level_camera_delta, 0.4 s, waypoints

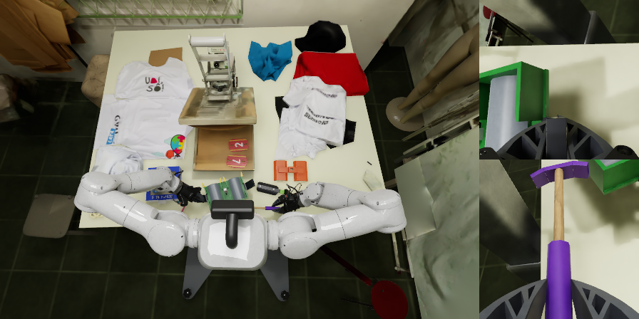R 162 1217 145, -70 70 -15, 3 24 97, 19. L -209 1234 187, 62 74 -28, -79 57 -24, 10. Camera 1343, -1 95 32, 100 1 0

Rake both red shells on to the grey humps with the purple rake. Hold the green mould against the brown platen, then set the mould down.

R514479508500500500481 L500500500500500500490
